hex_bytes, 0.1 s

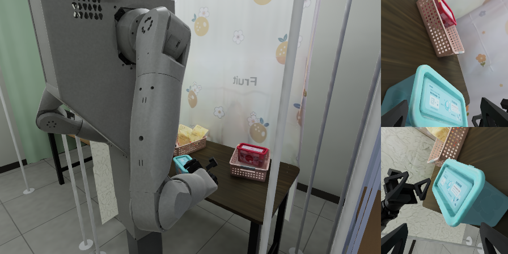R 11 584 998, -28 24 93, 53 85 -5, 79. L -100 575 1193, 97 23 6, 23 -85 -48, 78. Base. Head 0 62. Camera 723, 0 34 94, 100 0 0

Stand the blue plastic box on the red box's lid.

7E582A8A180E80C7FC2277DB7C18977FD81180422A800800800800800
